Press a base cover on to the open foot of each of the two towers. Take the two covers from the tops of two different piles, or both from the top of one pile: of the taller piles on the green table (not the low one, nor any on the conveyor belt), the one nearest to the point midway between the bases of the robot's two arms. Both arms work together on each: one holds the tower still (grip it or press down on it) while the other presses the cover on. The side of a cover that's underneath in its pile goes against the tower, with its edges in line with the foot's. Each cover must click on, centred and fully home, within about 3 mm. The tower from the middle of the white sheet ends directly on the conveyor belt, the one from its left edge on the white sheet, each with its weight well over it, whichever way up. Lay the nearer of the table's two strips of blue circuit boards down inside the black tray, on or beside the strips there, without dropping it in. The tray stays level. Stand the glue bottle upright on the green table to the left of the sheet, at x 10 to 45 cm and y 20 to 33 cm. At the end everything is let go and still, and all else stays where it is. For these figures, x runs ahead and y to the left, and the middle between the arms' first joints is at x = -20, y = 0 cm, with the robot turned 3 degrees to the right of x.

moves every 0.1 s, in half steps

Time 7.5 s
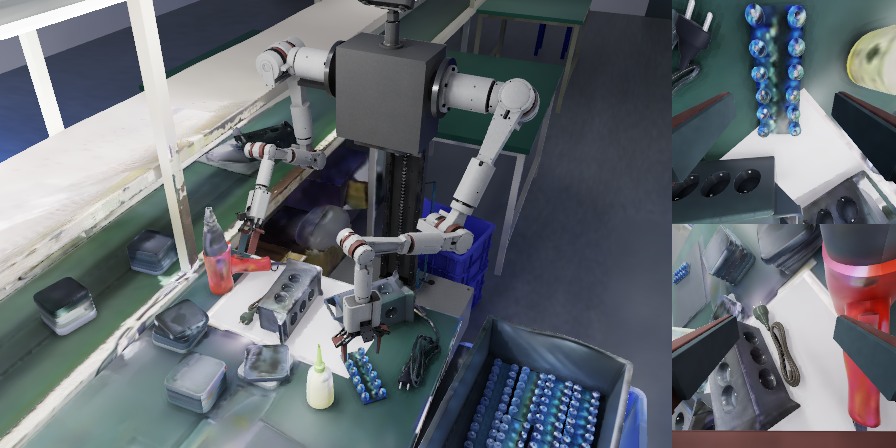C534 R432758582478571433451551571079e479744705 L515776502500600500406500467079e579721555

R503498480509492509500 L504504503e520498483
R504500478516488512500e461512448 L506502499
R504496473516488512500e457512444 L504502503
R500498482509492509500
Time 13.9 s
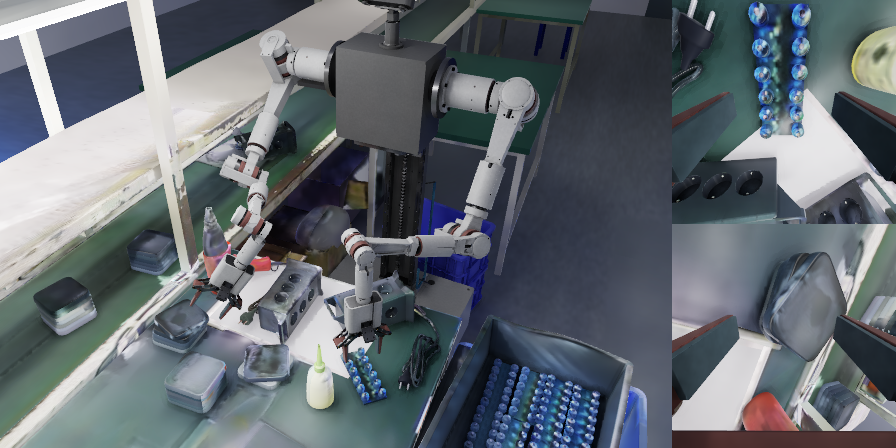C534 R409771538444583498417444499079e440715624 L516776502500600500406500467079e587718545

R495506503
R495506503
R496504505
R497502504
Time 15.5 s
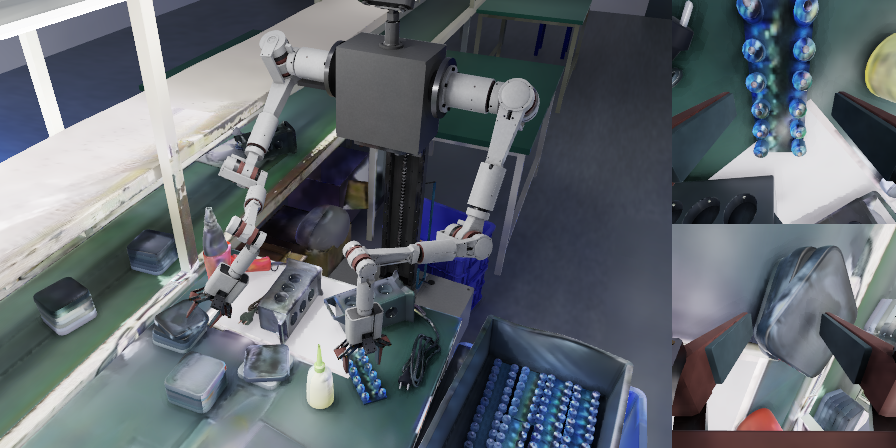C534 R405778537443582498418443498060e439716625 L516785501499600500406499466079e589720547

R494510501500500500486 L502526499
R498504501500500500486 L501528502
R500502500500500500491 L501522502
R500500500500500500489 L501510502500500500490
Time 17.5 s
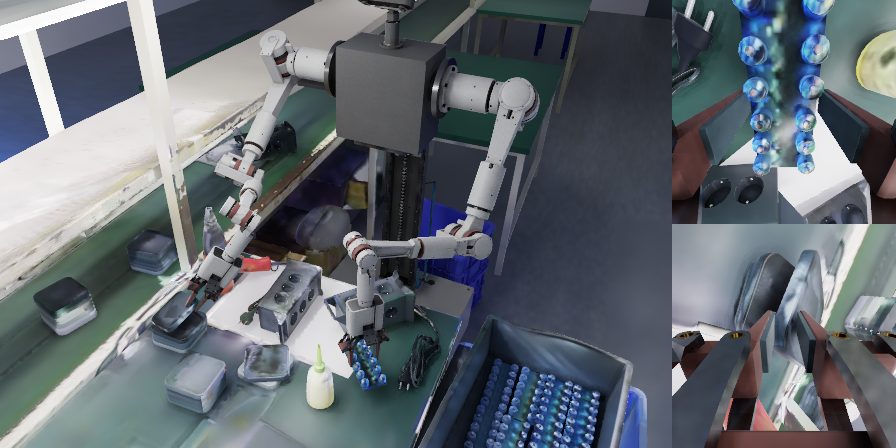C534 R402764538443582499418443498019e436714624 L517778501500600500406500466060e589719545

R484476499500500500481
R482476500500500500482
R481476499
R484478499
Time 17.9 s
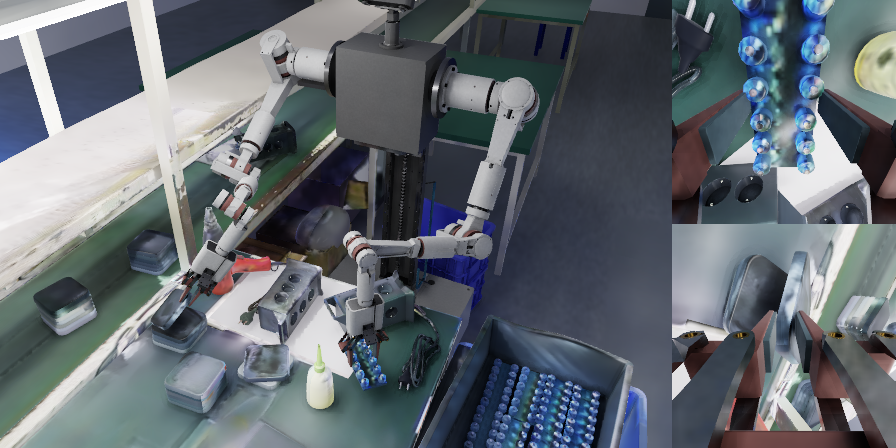C534 R398759538443582499418443498016e434712623 L517778501500600500406500466060e589718545

R486480499e502498499
R486482499e504500500
R494490501
R496490500
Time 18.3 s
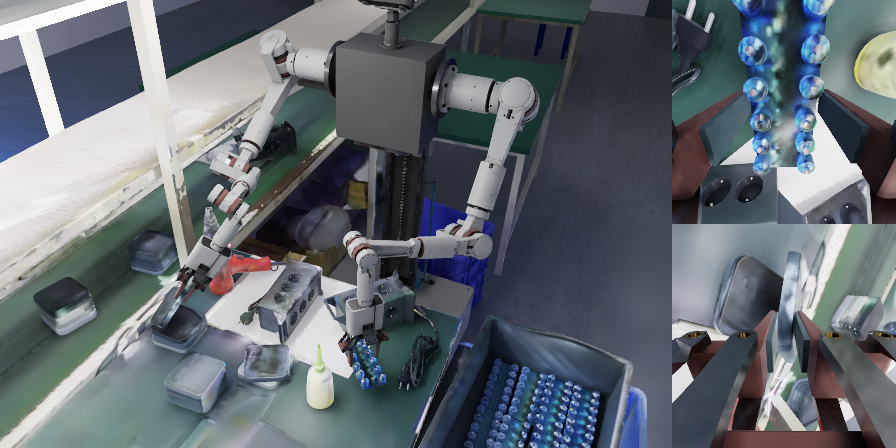C534 R396756538443582499418443498014e434712622 L517778501500600500406500466060e589718545

R493486499
R493486499
R494486501
R494486501
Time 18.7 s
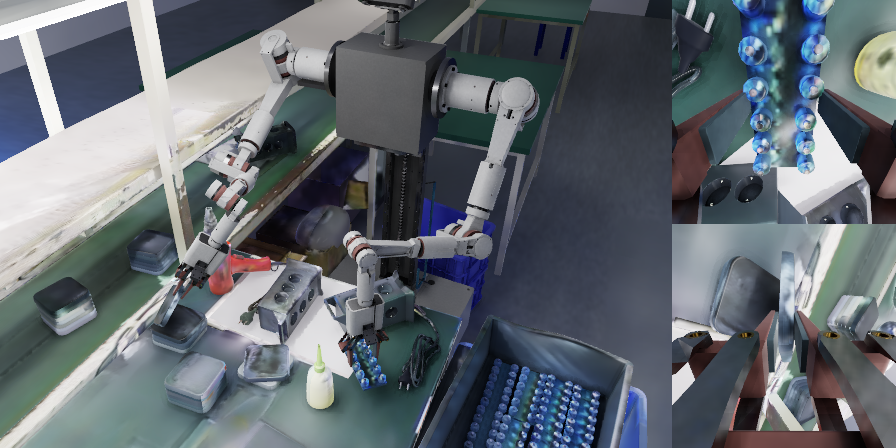C534 R395753538443582499418443498013e433711622 L517778501500600500406500466060e589718545

R493488499
R495490498e511502499
R496490500e513504500
R500492500
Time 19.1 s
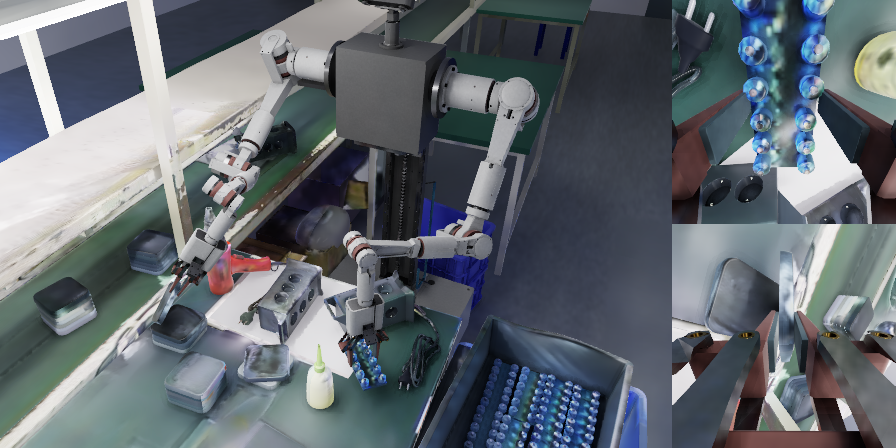C534 R393751537443582499418443498013e434710621 L517778501500600500406500466060e589718545

R498494501
R496494500
R497494499
R498494501
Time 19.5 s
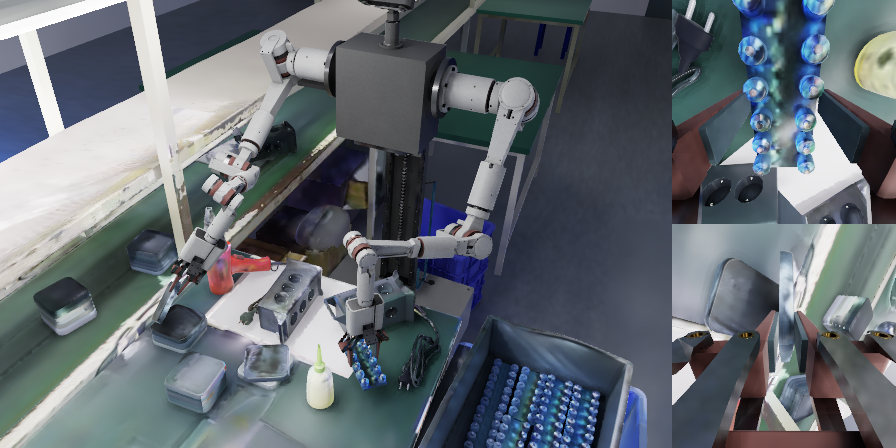C534 R393750537443582499418443498013e434710621 L517778501500600500406500466060e589718545

R498494501
R497496499
R497496499e511502499
R498494501e513504500
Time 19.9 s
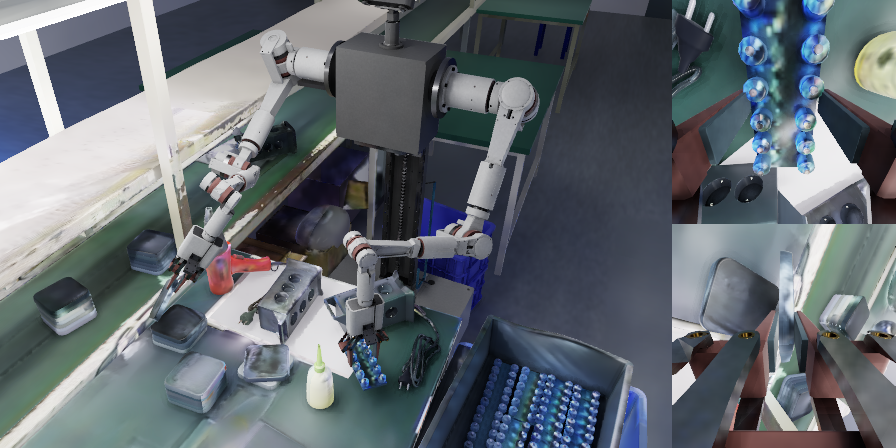C534 R392748538443582499418443498013e434710621 L517778501500600500406500466060e589718545

R500494500
R498496501
R497496499
R497496499
R498496501
R498494501
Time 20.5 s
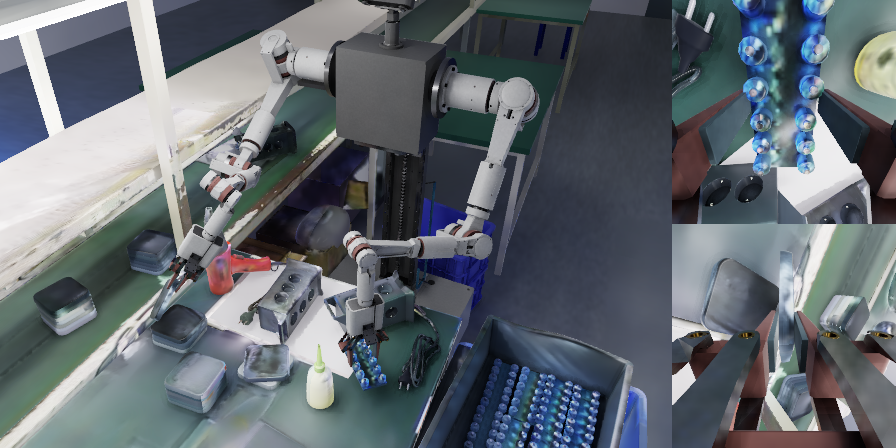C534 R392748538443582499418443498013e435710621 L517778501500600500406500466060e589718545

R498496501
R499498498
hold
hold
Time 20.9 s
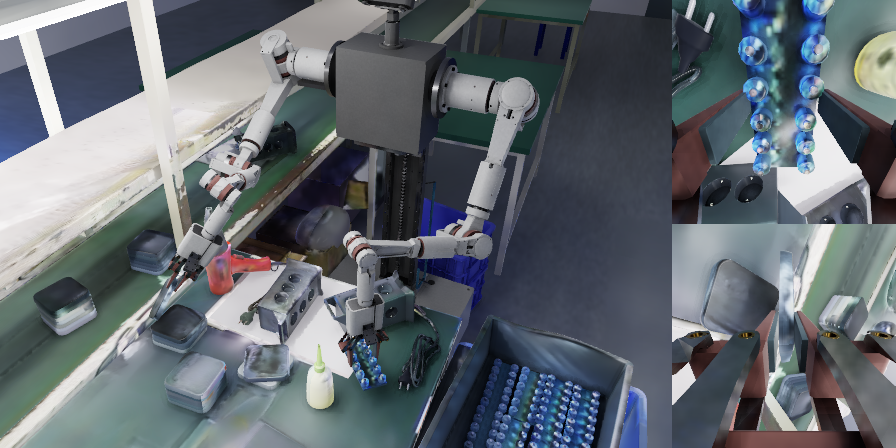C534 R392747537443582499418443498013e435710621 L517778501500600500406500466060e589718545

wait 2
R506498506497504499490 L509492495500502500490
R512496510495506498490 L516484492500504500490
R514496509494506497490 L518482488500506500490
R513498511495508496490 L518482488502506499490
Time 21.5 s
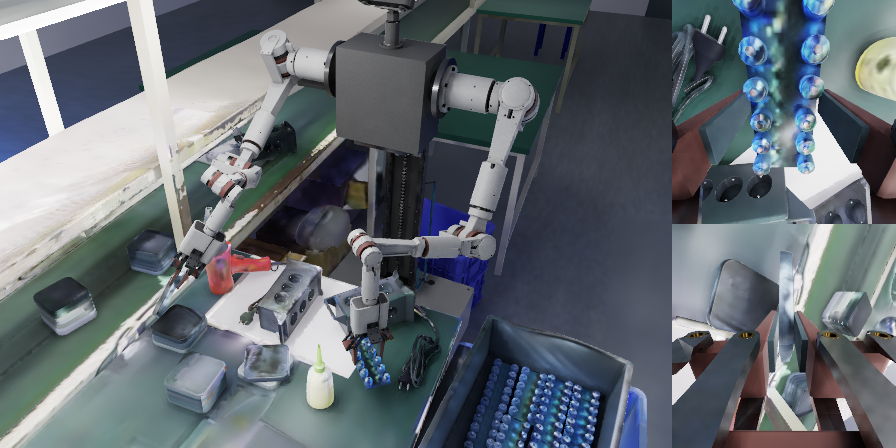C534 R394746539445583498417445503013e435711622 L520775500500600500405500469060e591718544

R513496511495508496490 L518482488500506500490
R513496511494508497490 L517480489500506500490
R513496511495508498490 L519482490
R512496510496506497490 L517484489500504500490
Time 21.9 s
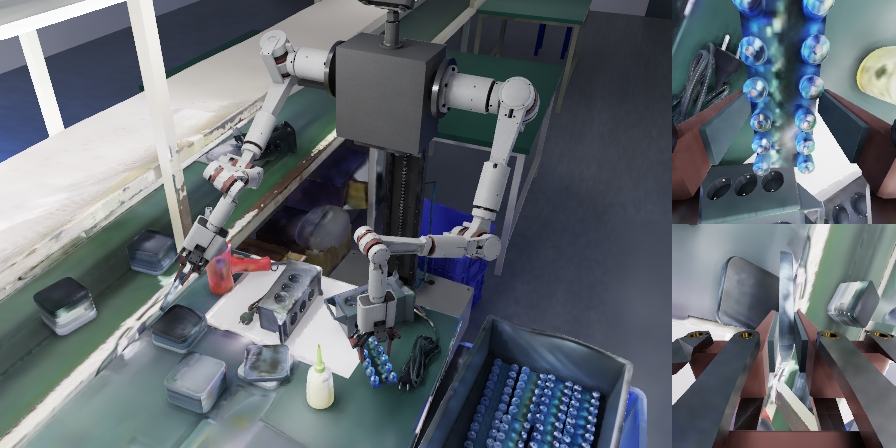C534 R396745542446584499416447509013e436712622 L523771498500600501404501472060e593717542

R514496509495506496490 L517484489500506500490
R513498511494506497490 L518484488500506500490
R513498511494506497490 L518484488500506500490
R514498513494508497490 L518482488500506500490
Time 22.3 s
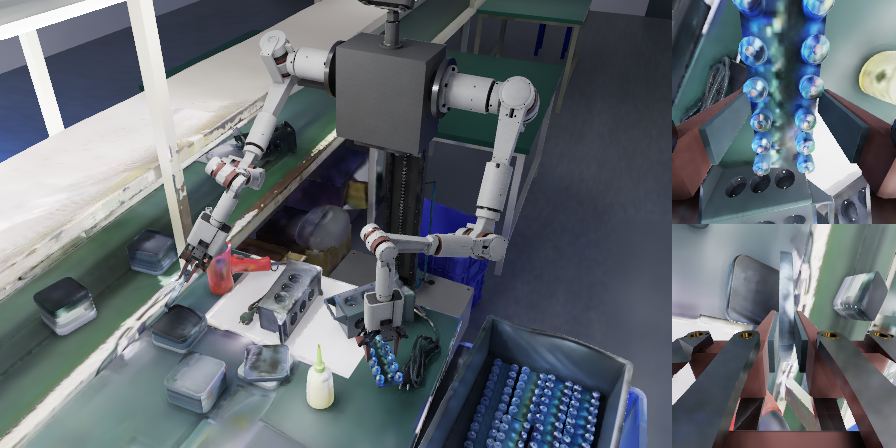C534 R399744544449586497415450517013e437714624 L528768495500600501403501477060e596715539

R514496513495508498490 L518482488
R515498510496506497490 L518482488500504500490
R515498510495506496490 L518482488500506500490
R512496510495508496490 L517484489500506500490
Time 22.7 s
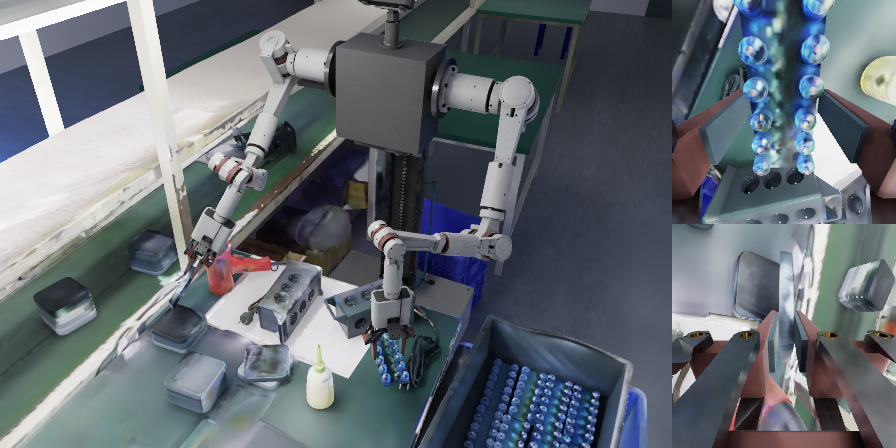C534 R402744547451587497415453523013e439716625 L531764493500600501402501481060e599714537

R512498510495508496490 L517486489500506500490
R513498511494506497490 L520486487500506500490
R514498513494506497490 L522486486
R514498513495508496490 L521486489500504500490
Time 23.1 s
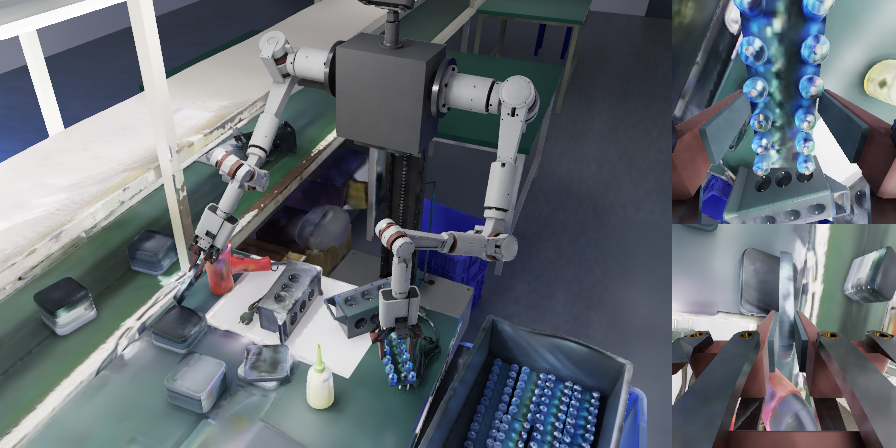C534 R405743549453588496415456529013e440717627 L536761490501600501401501485060e601713535

R514500513495508496490 L521486489500506500490
R513498511494506497490 L520486487500506500490
R514498513494506497490 L520486487500506500490
R513500511496506497490 L518488488500506500490
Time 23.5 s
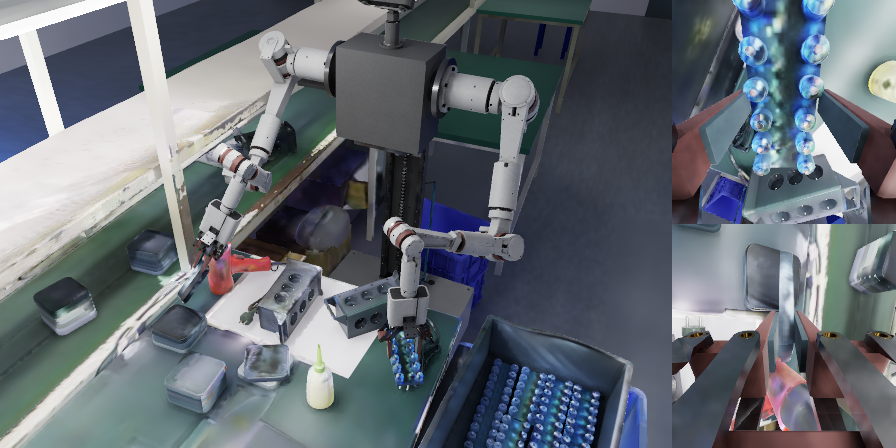C534 R408743552455589495416460535013e442719628 L540758488501600502401501490060e605711533

R513500511496506497490 L520490487500506500490
R512498514495506496490e493506508 L523490488500506500490
R512500514495508496490e490506510 L523490488500504500490e510500497
R509500513494508497490 L522490486501504502490e508498498
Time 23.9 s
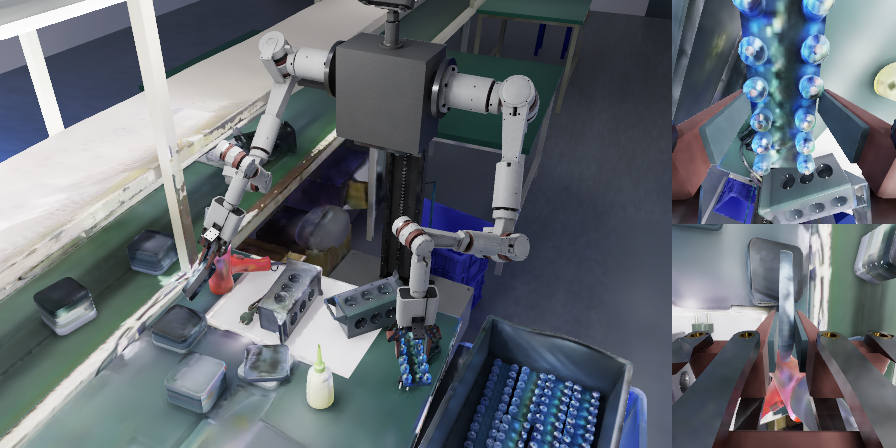C534 R411743555458590494417464542013e442721630 L545756485500600502400500494060e608710532

R514500513494506497490 L521490489501506502490
R514500513495506496490 L523490488500506500490
R512500514495506496490 L523490488500506500490
R511500512495506496490 L520490487
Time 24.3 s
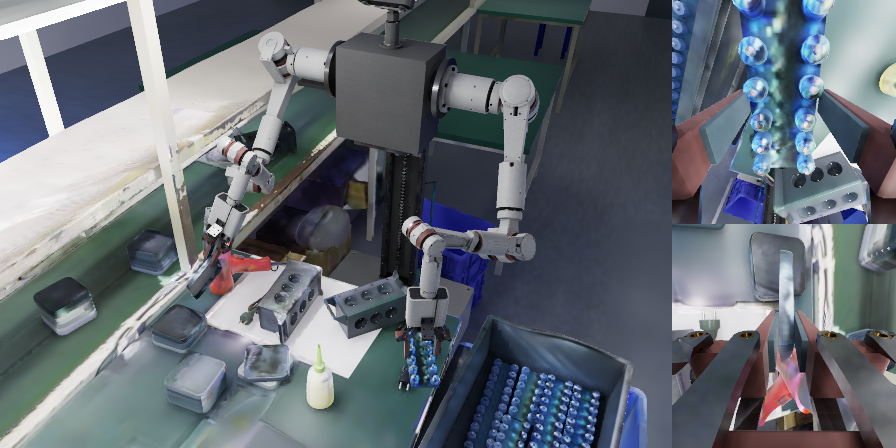C534 R413743558460591492418468547013e443723632 L549754483500600502400500498060e611709531

R513500511495506496490 L520492487500504500490
R514500513495508496490e492508511 L523494488500506500490
R513502516495508496490e490508512 L525496487500506500490
R508500516494506497490 L525496487501506502490
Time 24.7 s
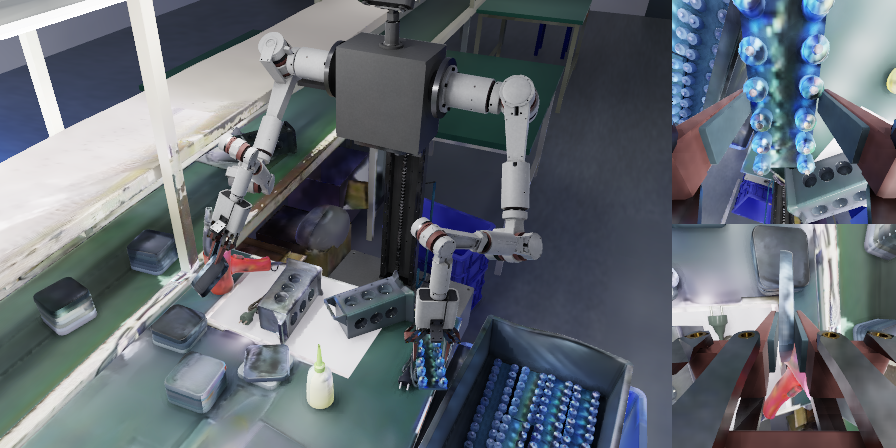C534 R416742561463592491419473552013e443724634 L554753480500600503400500503060e614708529

R512502514494506494490 L525494487501506502490
R515502515495506496490 L527494486500506500490
R515500515495506496490 L525494487500506500490
R511502512495506496490 L521494489
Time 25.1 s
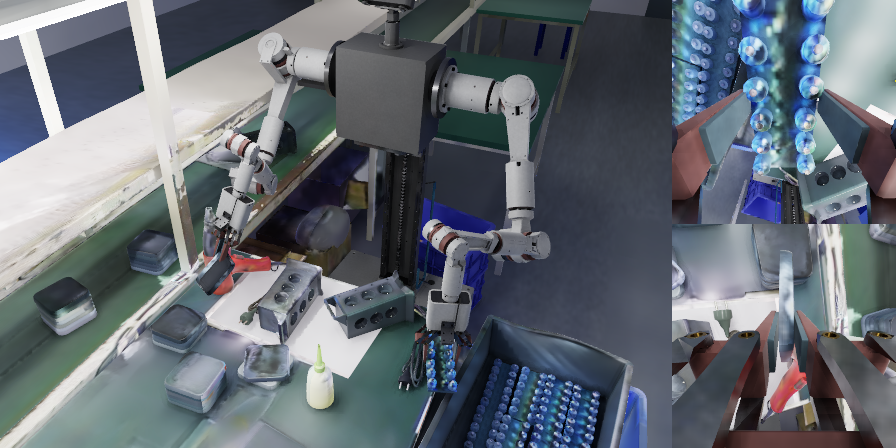C534 R419743564466593489421478557013e445727636 L560752478500600503400500507060e619707528

R511502512495506496490 L521498489500504500490
R515502515495506496490e493508513 L525500487501508502490
R514502518494506494490e491510514 L525500487501506502490
R509502518495506496490 L527500486500504500490
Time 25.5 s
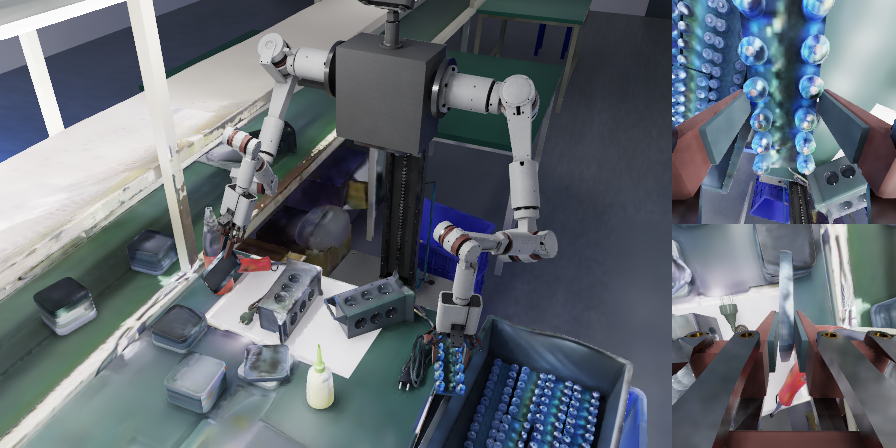C534 R422743567469594487423483561013e445728639 L564751475499600503401498512060e623705527

R513502516495508496490 L525500487500506500490
R513502516494508494490 L526500489500506500490
R513502516494506494490 L526500489500506500490
R512504514495504496490 L523500488500506500490
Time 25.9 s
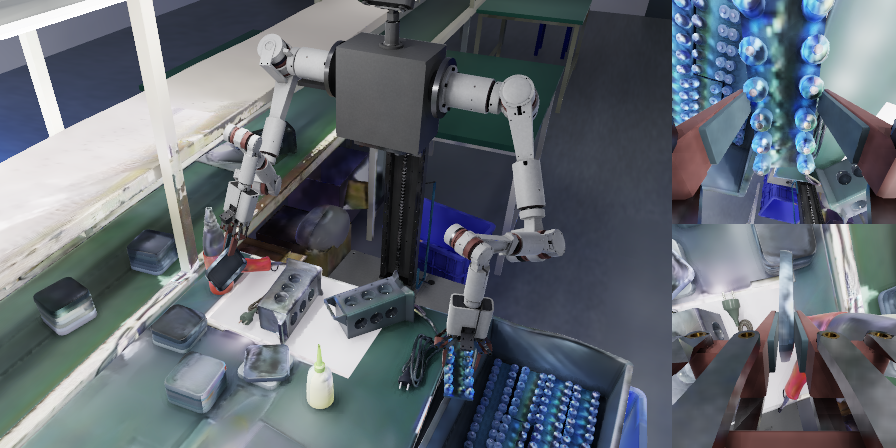C534 R424744571472595485426488566013e447731641 L570751472498600503401498517060e626704527

R512504514495506496490 L521502489499504503490
R514504518497506495490e496508514 L524506490499504503490
R514502518497506495490e494508514 L527506488500506500490
R509502518495508496490 L525506487500506500490
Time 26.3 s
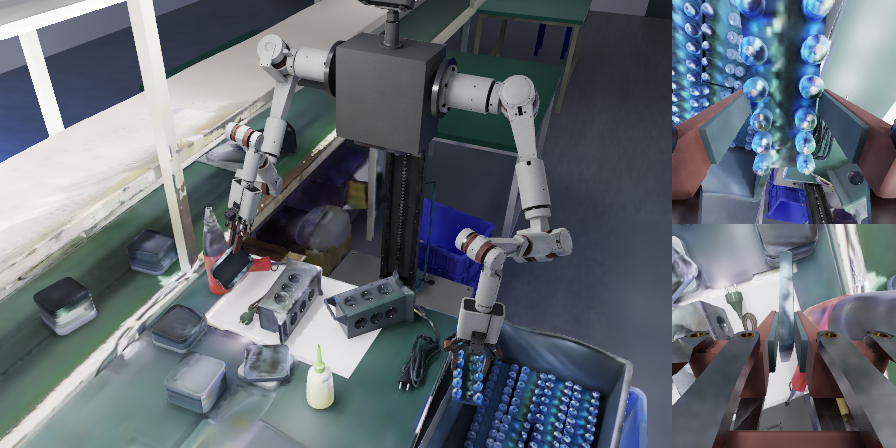C534 R427744574475595483429493570013e448732644 L574752469497600503402497521060e630704527

R513504516494506494490 L525506487500506500490e510502502
R514504518494506494490 L526506489500506500490
R514504518494506494490 L524506490500506500490
R512504514497506495490 L521504489
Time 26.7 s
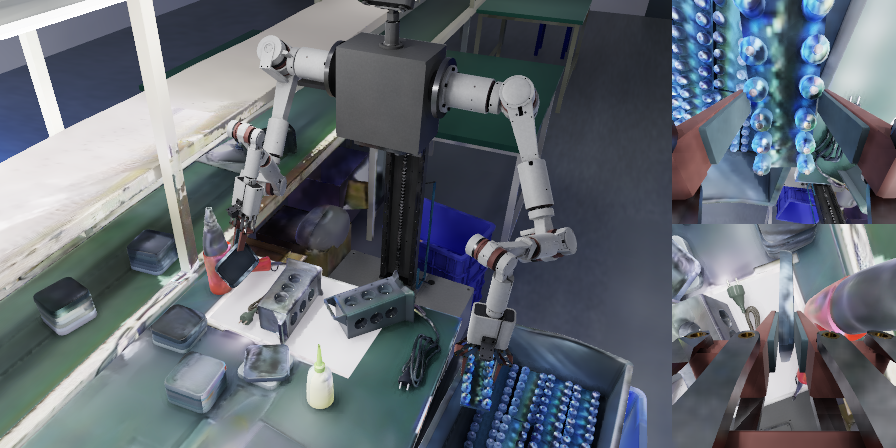C534 R430745578478596481432499573013e450735648 L580753467497600503403497526060e633703527

R511504517497506495490e495506512 L521506489501504502490
R514502518496506493490e493508517 L521510489499506503490
R509504518497506495490 L523512488498506501490
R512504518495506496490 L524512490500506500490
